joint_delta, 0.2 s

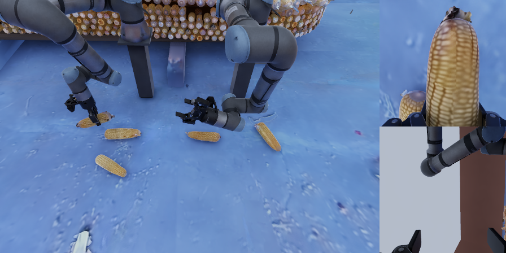R joints -269 -173 -109 7 -26 185, -456 61 367, -5 90 44, -2 44 -90, 87. L joints 65 -166 -128 27 102 45, -305 534 82, -14 -16 -98, 93 33 -19, 59. Camera -1083 25 1047, 61 -1 -79, 0 -100 1

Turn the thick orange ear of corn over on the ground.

R500500500500500500499 L424444510511392552459
